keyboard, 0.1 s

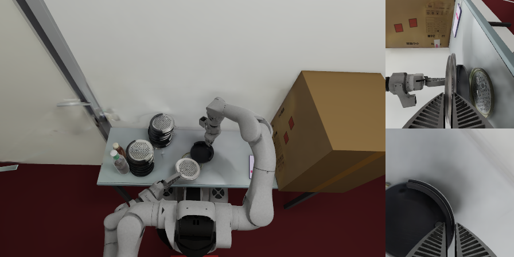R 141 1230 649, 0 100 0, 71 0 70, 12. L -48 1169 417, 73 18 65, -14 98 -12, 10. Camera 1295, 2 85 53, 100 -3 0

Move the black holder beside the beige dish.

R> d6 w1 x12 L> x10
